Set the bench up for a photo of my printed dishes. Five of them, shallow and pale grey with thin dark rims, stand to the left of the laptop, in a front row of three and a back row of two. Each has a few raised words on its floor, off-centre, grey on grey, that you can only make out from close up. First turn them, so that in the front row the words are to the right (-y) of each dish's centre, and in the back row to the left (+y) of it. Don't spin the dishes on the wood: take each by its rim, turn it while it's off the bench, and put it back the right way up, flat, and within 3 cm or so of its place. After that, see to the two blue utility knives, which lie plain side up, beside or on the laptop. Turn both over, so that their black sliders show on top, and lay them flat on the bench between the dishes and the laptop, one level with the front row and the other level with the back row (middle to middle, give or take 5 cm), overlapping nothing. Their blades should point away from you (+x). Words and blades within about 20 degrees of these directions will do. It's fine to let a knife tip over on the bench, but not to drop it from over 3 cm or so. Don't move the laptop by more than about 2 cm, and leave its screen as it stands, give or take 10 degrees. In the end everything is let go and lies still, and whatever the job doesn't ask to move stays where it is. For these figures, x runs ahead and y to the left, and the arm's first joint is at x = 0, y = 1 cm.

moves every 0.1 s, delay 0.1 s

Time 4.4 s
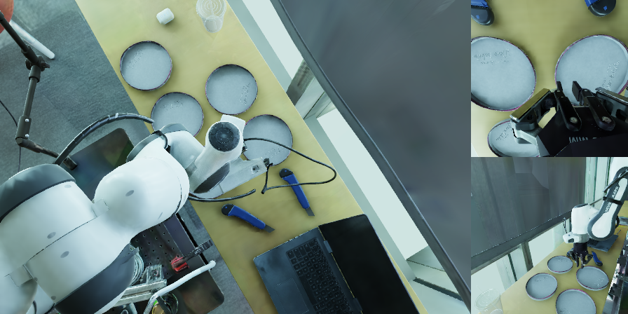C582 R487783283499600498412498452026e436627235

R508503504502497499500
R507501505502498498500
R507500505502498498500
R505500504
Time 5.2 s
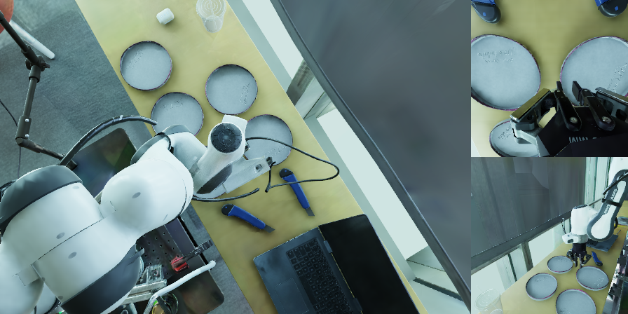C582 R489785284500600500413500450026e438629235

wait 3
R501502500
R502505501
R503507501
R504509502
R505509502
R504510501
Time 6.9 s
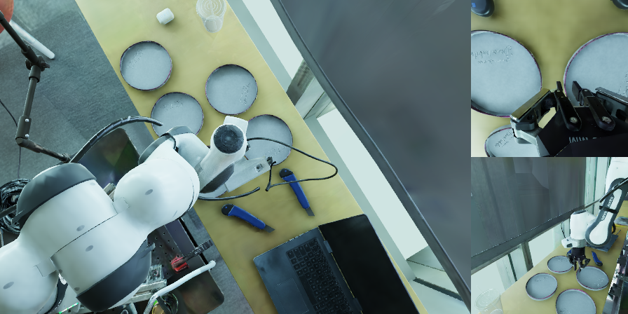C582 R490791285500600501413500450026e441635236

R503508498
R503508497
R503508497
R503508497
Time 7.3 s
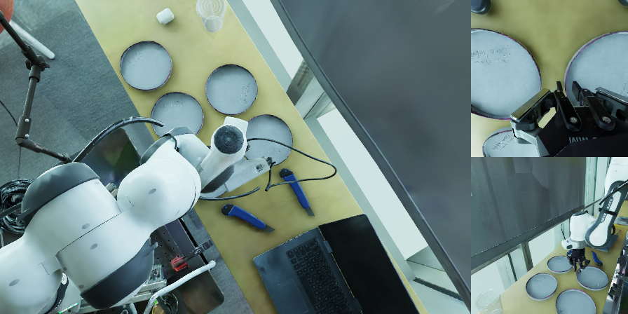C582 R490794285499600501413500450026e441637236

R504508497
R504508498
R504508498
R500500500500500500500
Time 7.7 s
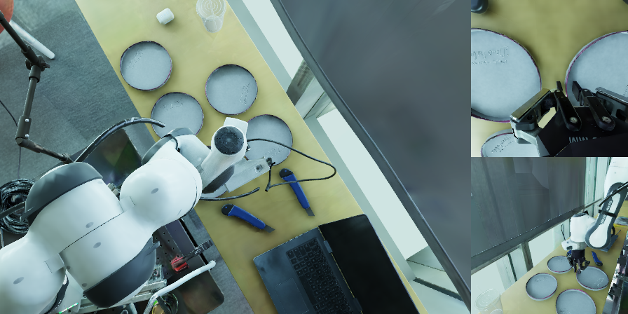C582 R490795285499600501413500450026e442638237

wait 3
R501498498
R503495497499500500500
R503496497
R502496497
R500497497499500500474
R500497497498500500474
R500497497498500500477
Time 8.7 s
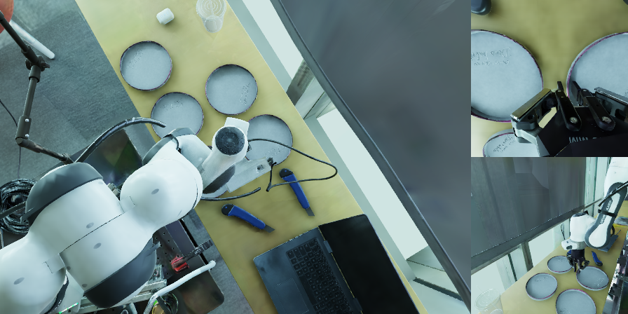C582 R491794285500600501413500450014e442638236

R500497497498500500486
R499497497498500500495
R499497497
R499497497
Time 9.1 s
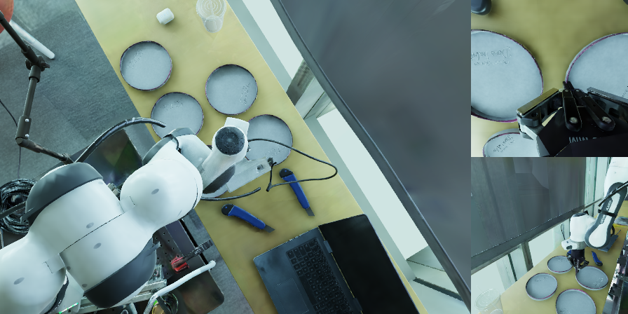C582 R491794285500600501413500450003e442638237

R499497497
R499497498
R499497499
R499498499
R500498500
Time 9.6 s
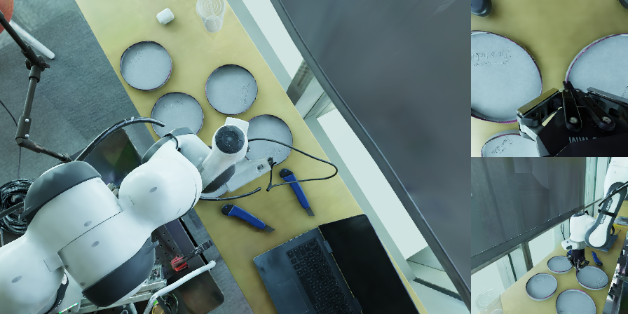C582 R491794285500600499414499449003e441637237

R500493499
R499487499
R499482499
R497479499
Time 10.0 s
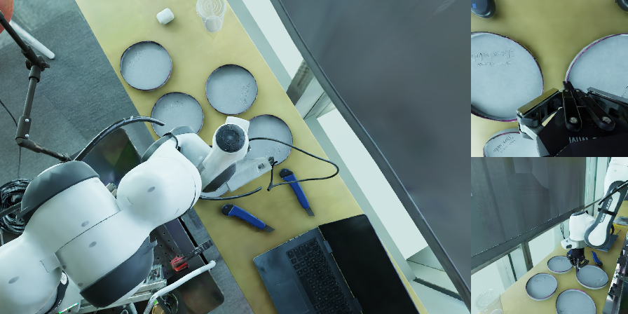C582 R491792285500600499414500449003e441636237

R496484499
R494490499
R493496499
R493500499
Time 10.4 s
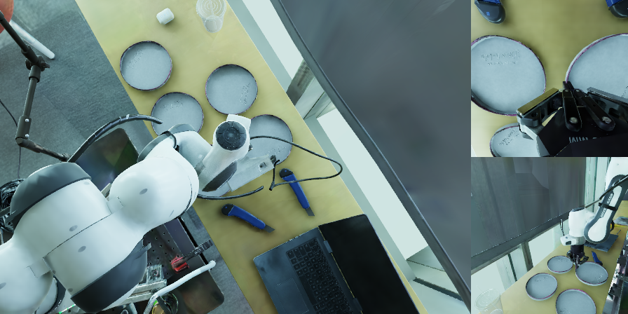C582 R492788285501600498414500449003e439633236

R493501500
R494500501
R496500501
R498499502
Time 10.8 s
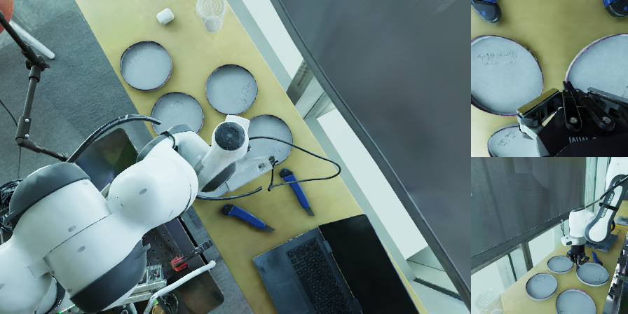C582 R491788284500600498414499450003e439632236

hold
hold
hold
hold
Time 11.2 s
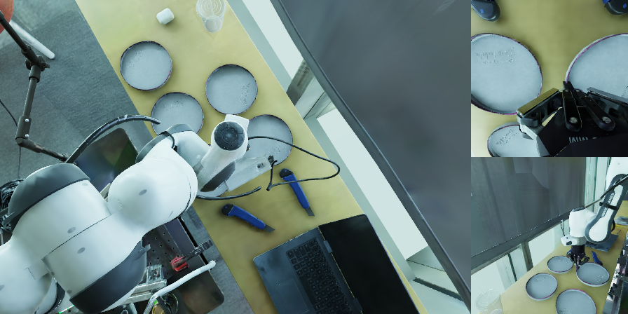C582 R490788285500600499413499450003e439632236

hold
hold
hold
hold
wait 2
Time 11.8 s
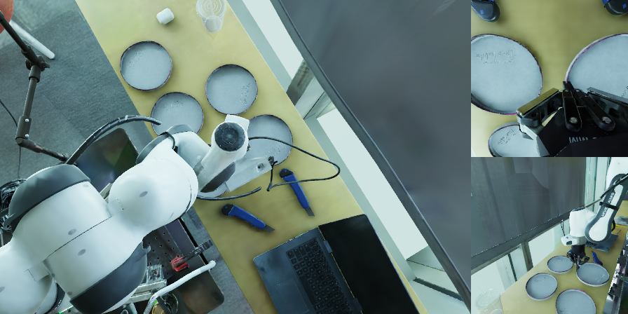C582 R490788285500600499413499450003e439632235

R500501501501498500497
R499501502501496500497
R496501505500490500497
R494501508500485500497
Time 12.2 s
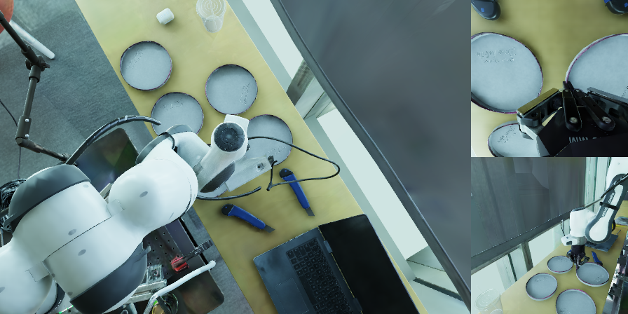C582 R490788285500600500415500448003e439632235

R492501511500480500497
R490501512500476500497
R488501512500474500497
R488502510499473500497
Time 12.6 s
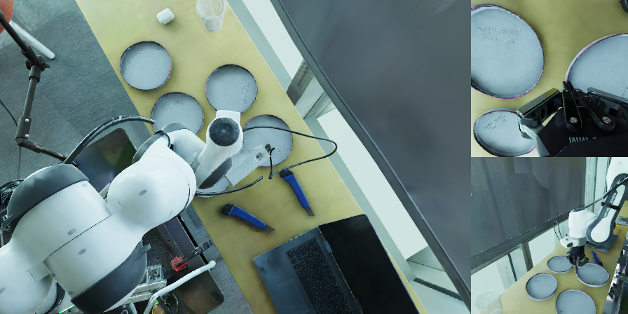C582 R487787289500600500425500433003e439632235

R487502509499472500497
R486502508499472500497
R485502507499472501497
R485502505499472501497
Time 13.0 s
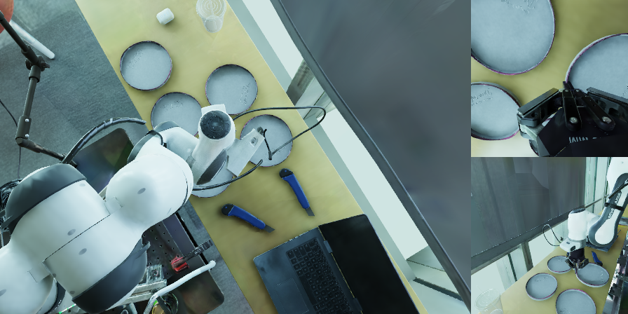C582 R482787293500600501450501414003e439632236

R485502504499472500497
R484502502498472500497
R483502501499472500497
R483501500499472500497
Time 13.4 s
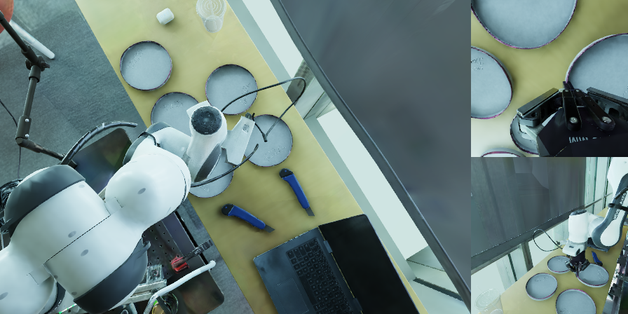C582 R476788295500600501475501403003e439632235

R483500499499472500497
R484499497499472500497
R484498496499472500497
R484498495500472500497
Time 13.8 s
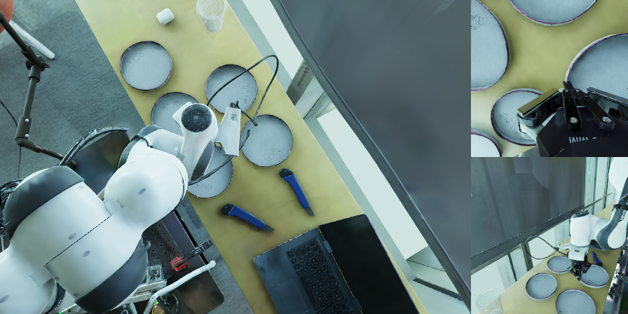C582 R471788296499600500500500400003e439632235

R484498493500472499497
R485498492500472499497
R485497491500472499497
R485497491500472499497
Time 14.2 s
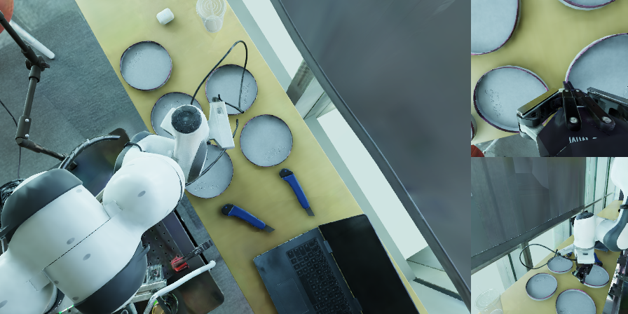C582 R464788294500600500531500405003e439630234

R486497490500473499497
R486497488500473499497
R489498488500475500497
R491499489500478500497
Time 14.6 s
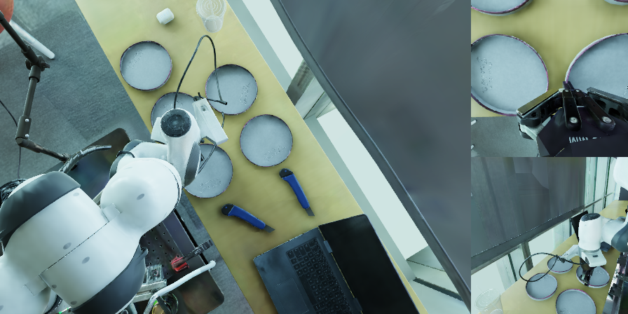C582 R460789292500600500553500415003e439629233

R496503492500484499497
R499506494500489499497
R501506496500493499497
R504509497500495499497
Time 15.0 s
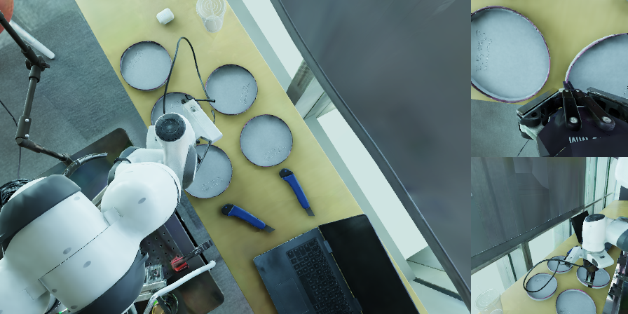C582 R456789290499600500565501424003e439629232

R505511498500497499497
R506514499
R505515500
R505515501
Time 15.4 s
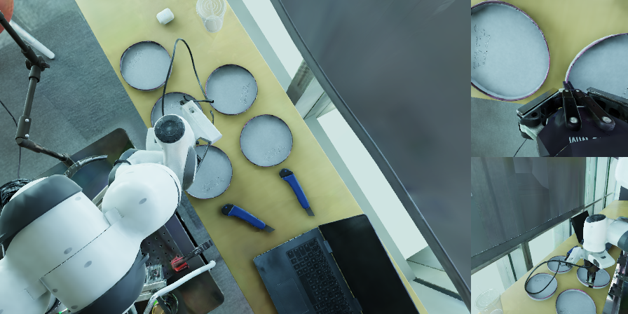C582 R456790289499600500566501425003e440629232

R505514502
R506512503
R507511503
R508510503
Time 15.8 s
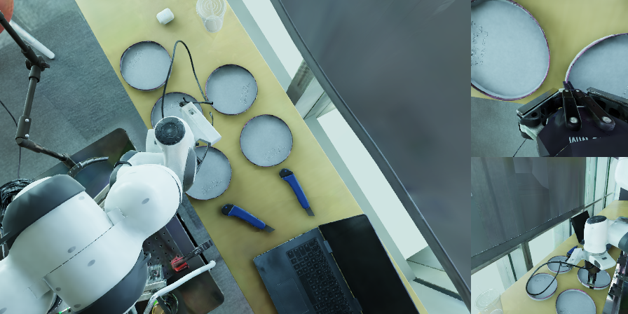C582 R456791289498600500566501425003e440630232

R508509503
R507509504
R504507503
R502504502
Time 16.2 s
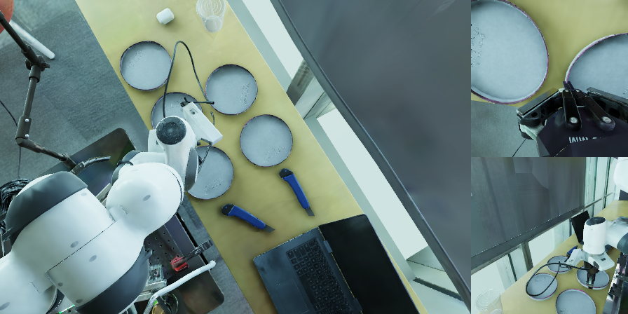C582 R457793289500600500567500426003e440632233

hold
hold
R500498499
R500498499
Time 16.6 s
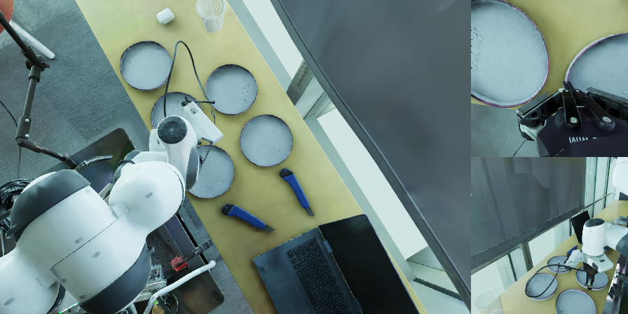C582 R458794290500600500567500426003e441633234

R500498499
R500498499
R500498499
R500498499
R500498499
R500498499
R500498499
R500498499
R500498499
R500498499
R500498499
R499498499
R499498499
R499499499
R498499499
R498499499
R498499499
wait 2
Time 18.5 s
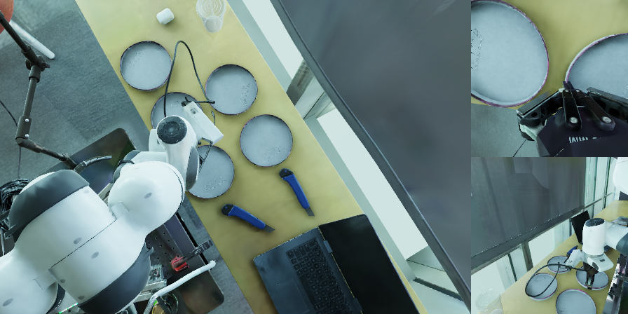C582 R458793289500600500567500426003e440632234

hold
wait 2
R500500500500500500523
R500500500500500500523
R500495501500500500521
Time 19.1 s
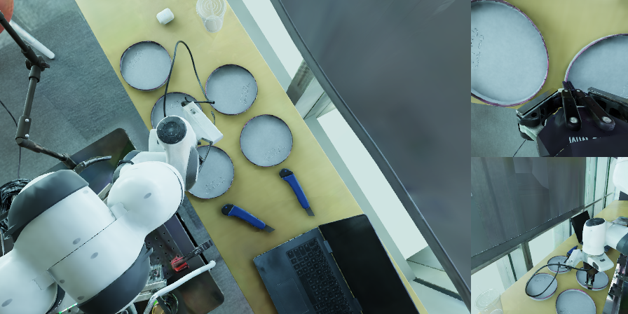C582 R458793289500600500567500426009e440632233

R499490501500500500512
R493481507500497500500
R488475511499494500500
R479474519498489500500
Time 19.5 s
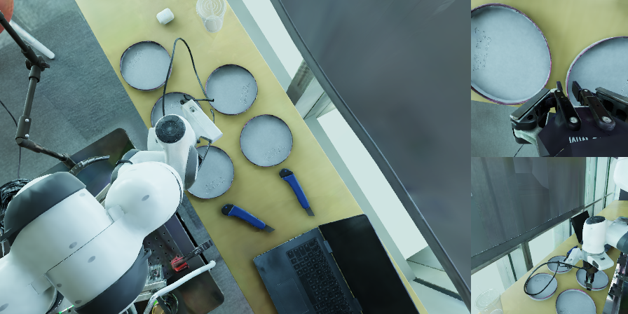C582 R456789292500600502568501427026e439630233

R474477524498485500500
R473482524498484500500
R472489525497483500500
R471495527497482500500
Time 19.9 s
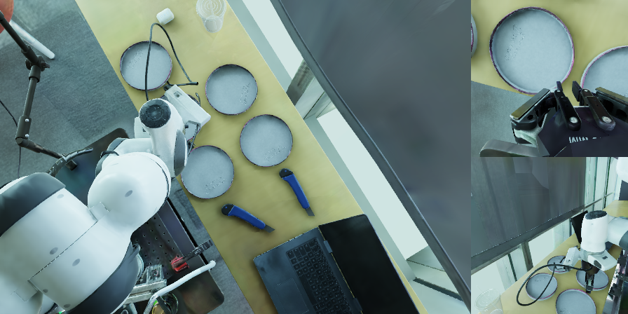C582 R448782300500600502577501437026e436626233

R470499531497482500500
R480501523497486500500
R481505526498486499500
R481508529498485500500
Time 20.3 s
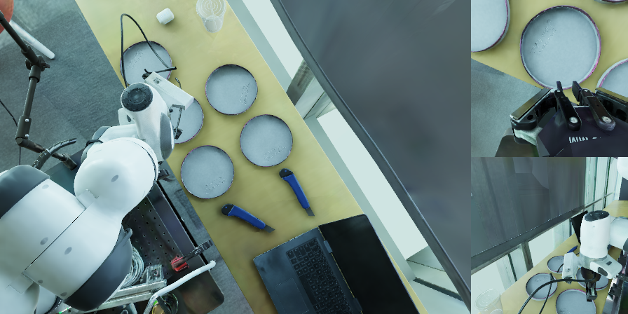C582 R439780308500600502586501448026e433625237

R478511532498484500500
R482512529498486500500
R483515527498488500500
R486517524498489501500
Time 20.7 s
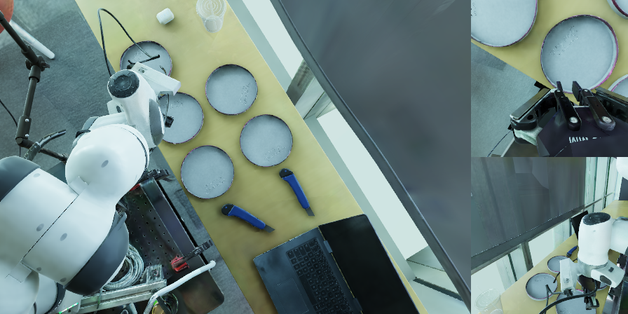C582 R433780314501600501591500459026e432626240

R488517522498490501500
R490517520499491501500
R492516518499492501500
R493515515498493501500e508521509
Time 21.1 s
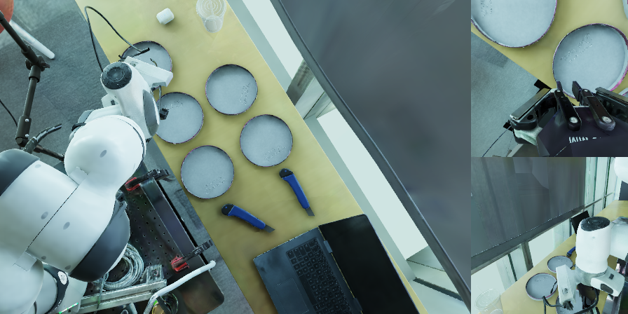C582 R429781319501600501594500466026e431629243

R496513512498494501500e509519506
R496513512499495501500
R496513512499496501500
R495514511499496501500
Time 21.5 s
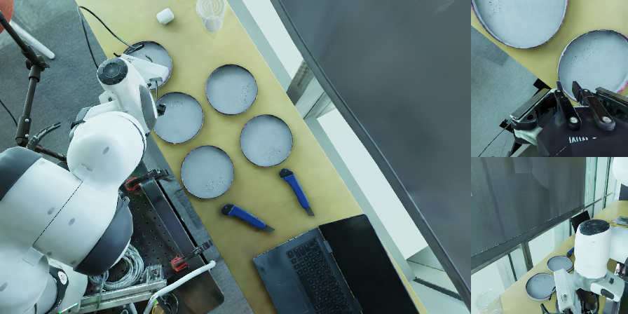C582 R427782321501600501596499470026e432630244

R495514511498496501500
R496513509498496501500e508518505
R498512508498497501500e507517505
R499511507
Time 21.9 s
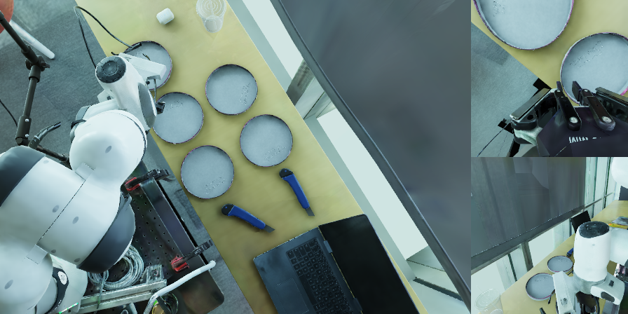C582 R426783322501600501596499473026e432632245

R500511506
R500511505
R500510505
R499508504
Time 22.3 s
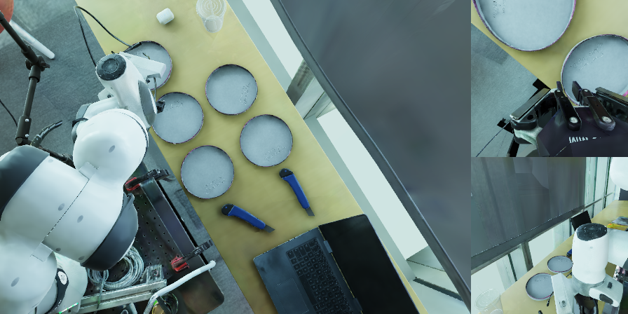C582 R426784323501600500596499473026e433634245

R500504502
hold
hold
R500497499
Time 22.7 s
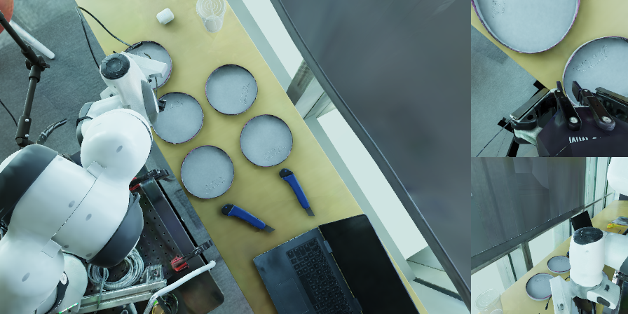C582 R426786324500600500597500474026e434636246

R500497499
R500498498
R500498498
R500498498
R500498498
R500498498
R500498498
R500498498
R500498498
R500498498
R500498498
R500498498
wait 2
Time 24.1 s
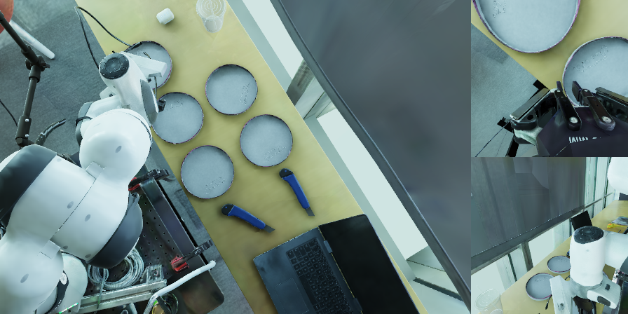C582 R426785324500600500597500475026e434636246

hold
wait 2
R500503500
R500505500
R500511501
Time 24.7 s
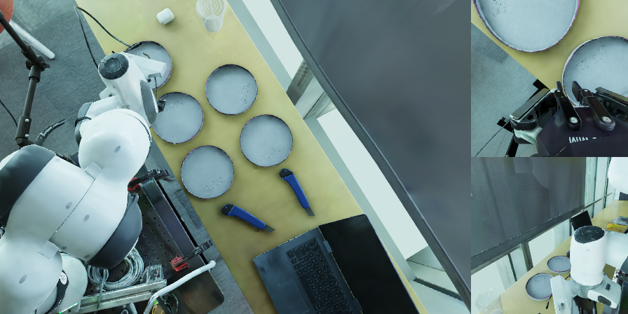C582 R426785324500600499597500475026e434635246

R499517502
R498522503
R496526506
R496525509
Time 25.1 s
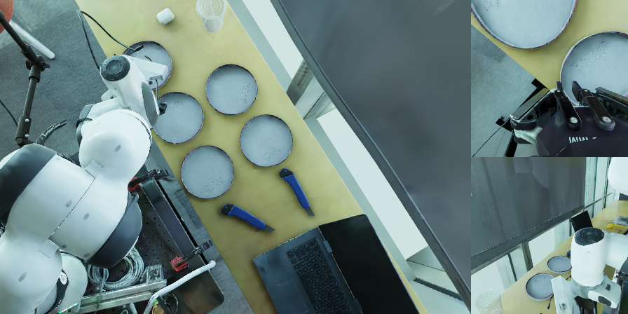C582 R427788321501600497597499475026e434636246

R497523512503500501500e508524507
R498519513504500501500e508521505
R499515513504501501500
R499512512504501501500
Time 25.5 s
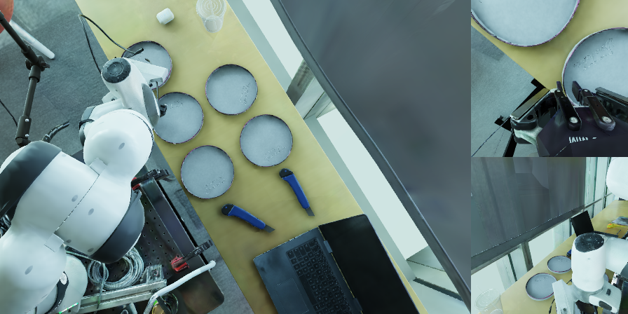C582 R426791321501600497597498475026e434638247

R499511512504501501500
R499510511503501501500
R498510511503501501500
R498510510503500501474
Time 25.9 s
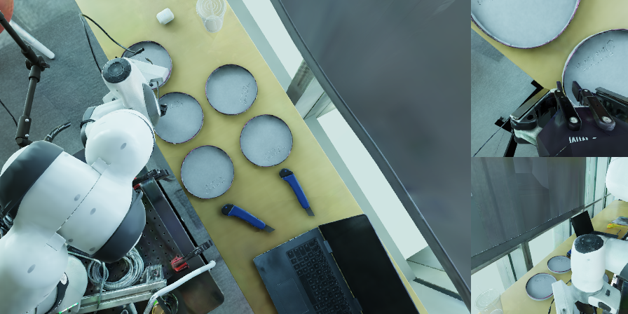C582 R426792322501600498597499474026e434640248

R498508507502500501474
R499505504501500501477
R500501502501500500486
R501498501500500500495
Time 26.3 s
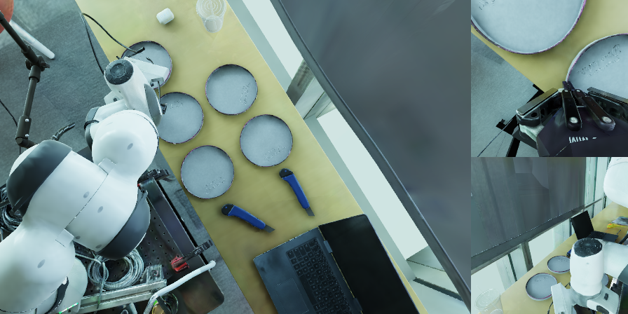C582 R426794324500600500597500474003e435643248

R500498499
R500498499
R500498499
R500498499
R500498499
R500498499
R500498499
R500492499
R500486499
R500480499
R501476497
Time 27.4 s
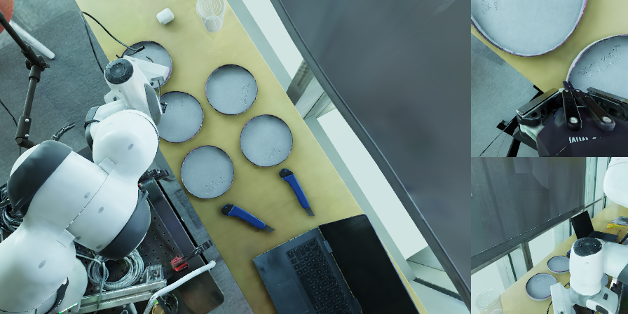C582 R426793326499600501597501474003e435642248

R501479494
R500484490
R499489489
R499492488497499500497
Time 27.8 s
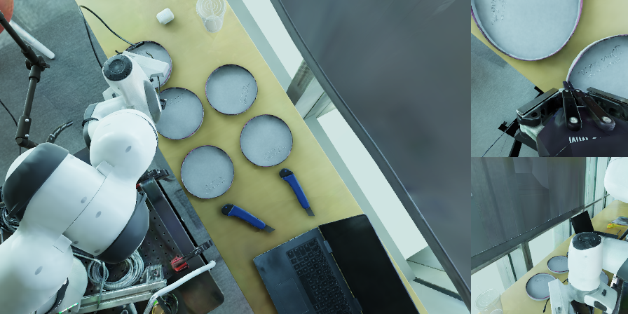C582 R426790327500600502596501473003e435640247

R499493489
R499493490
R500493492
R500494495
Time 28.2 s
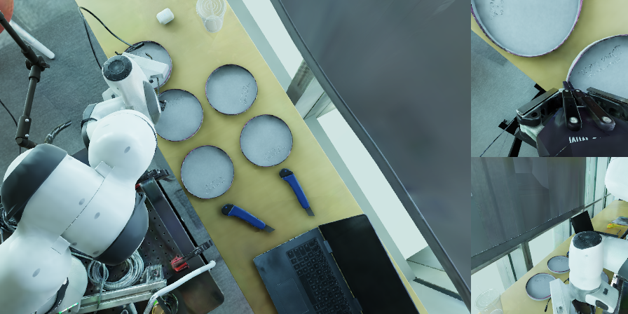C582 R426789325499600501596501473003e435639246

R500496497
hold
hold
hold
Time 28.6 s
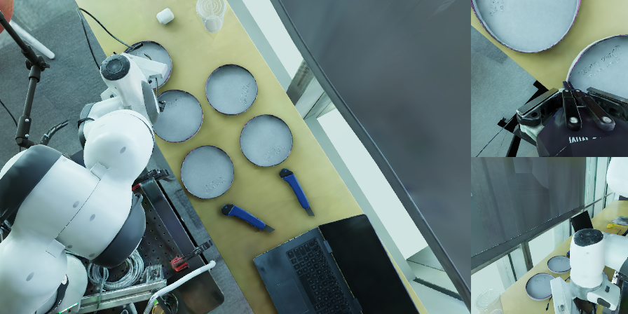C582 R426787324500600499597500474003e435637246

R500502501
R500502501
R500502502
R500502502
R500502502
R500502502
R500502502
R500502502
R500502502
R500502502
R500502502
R500502502
R500502502
R500502503501502500497
R501501504500504500497
R502501508500510500497
R504500511500516499497
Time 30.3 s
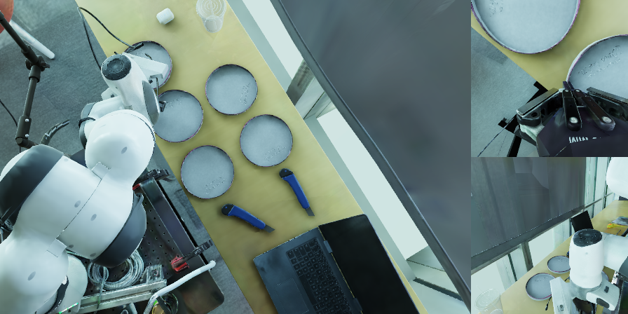C582 R426788324499600500596501472003e435638246

R506500515500522499497
R507500518500526499497
R509501518499528498497
R511502518499529498497
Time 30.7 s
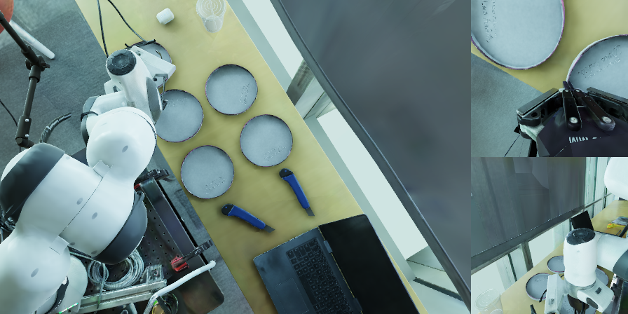C582 R428787329498600501588502453003e435639247

R513502517499529498497
R514502516499530498497
R516502515498530498497
R518502514498530498497
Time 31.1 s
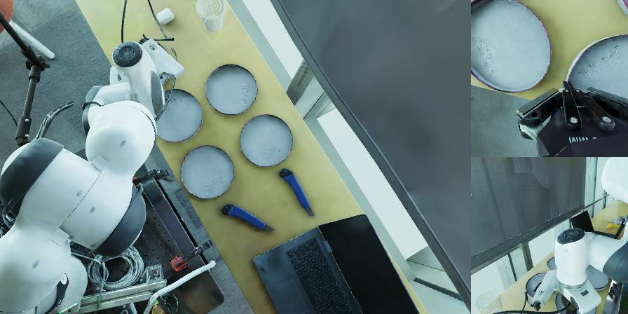C582 R431787334498600501569502427003e434641249

R519502513499530498497
R519502512499530497497
R520502510499530497497
R520502509498530498497
